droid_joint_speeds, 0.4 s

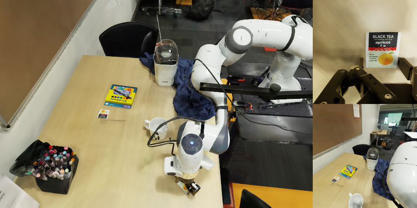R joints 6 84 60 -78 -76 117 32, 467 522 6, -1 -1 -100, -72 70 0, 67. Camera 552 933 975, 5 -67 -74, -100 -8 0

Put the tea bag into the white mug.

[0.00, 0.02, 0.00, 0.00, -0.02, 0.00, 0.01, 0.70]
